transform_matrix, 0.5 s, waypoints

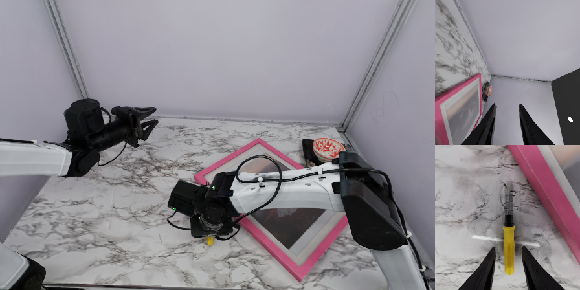R 195 26 29, 35 6 -93, 15 -99 -1, 41. L 405 199 247, 77 -63 -6, 12 4 99, 37. Camera -167 24 640, 76 -2 -65, 1 -100 4
right matrix: 0.925 0.147 0.351 0.195 0.133 -0.989 0.063 0.026 0.357 -0.012 -0.934 0.029; gripper: 0.041
left matrix: 0.623 0.115 0.774 0.405 0.775 0.044 -0.631 0.199 -0.106 0.992 -0.062 0.247; gripper: 0.037

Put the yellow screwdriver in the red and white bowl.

right matrix: 0.927 0.160 0.340 0.197 0.154 -0.987 0.045 0.024 0.343 0.011 -0.939 0.009
left matrix: 0.623 0.107 0.775 0.406 0.776 0.042 -0.629 0.199 -0.100 0.993 -0.057 0.247; gripper: 0.038
